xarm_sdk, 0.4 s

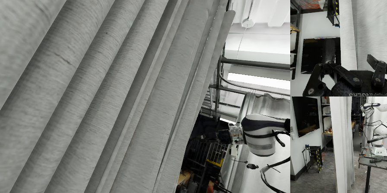R 481 -414 534, 88 4 -48, -5 100 0, 87. Camera 231 449 456, 64 -74 21, -74 -53 41
arm.set_servo_cartesian([481.1, -413.6, 534.0, -179.5, 61.5, -176.7])
arm.set_gripper_position(847)

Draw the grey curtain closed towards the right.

finish()
